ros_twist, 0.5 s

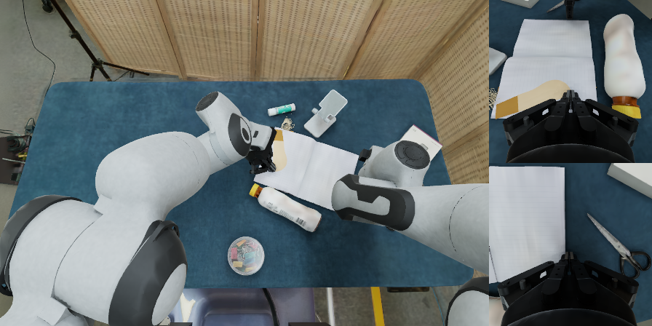R 466 -350 25, 0 0 -100, -36 -93 0, 1. L 558 -100 27, -21 -53 -82, -93 36 0, 1. Camera 245 -13 868, 36 0 -93, 0 -100 0

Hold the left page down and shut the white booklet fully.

right_twist: {linear: {x: 0.001, y: -0.003, z: 0.005}, angular: {x: 0.00, y: 0.00, z: 0.00}}
right_gripper: {position: 0.000}
left_twist: {linear: {x: 0.001, y: 0.004, z: 0.021}, angular: {x: 0.00, y: 0.00, z: 0.00}}
left_gripper: {position: 0.000}
